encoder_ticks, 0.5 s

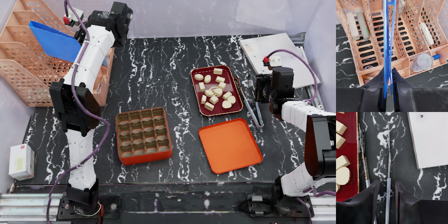R joints 1 86 40 11 -3 -1, 399 -294 81, 83 5 -56, 7 -100 1, 25. L joints -16 121 129 -81 -66 -81, 459 325 258, 36 84 -41, 93 -33 15, 8. Camera -222 25 929, 53 2 -85, 0 -100 -3
2056,3022,2507,2177,2011,2031,25,1870,3427,3517,1121,1298,1126,8

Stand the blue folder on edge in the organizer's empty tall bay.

2052,3036,2434,2325,2014,2032,26,1985,3486,3518,1220,1330,1163,0
